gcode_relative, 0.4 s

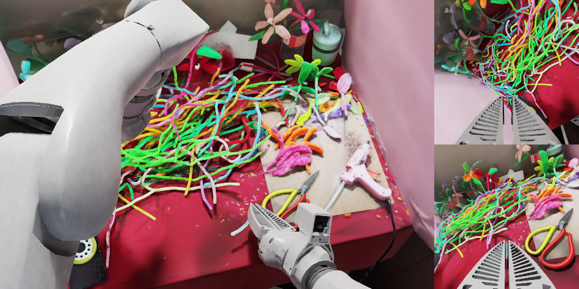R 467 -70 61, 80 26 -55, -2 -89 -45, 4. L 585 190 227, 24 32 -92, -63 -67 -40, 16. Camera 43 75 1053, 51 -8 -86, -16 -99 0

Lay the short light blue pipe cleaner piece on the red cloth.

T1 G91 G1 X-15.9 Y17.4 Z-24.9 A-2.1 B6.5 C0.7 S0.0
T2 G91 G1 X0.0 Y0.0 Z0.0 A0.0 B0.0 C0.0 S15.5
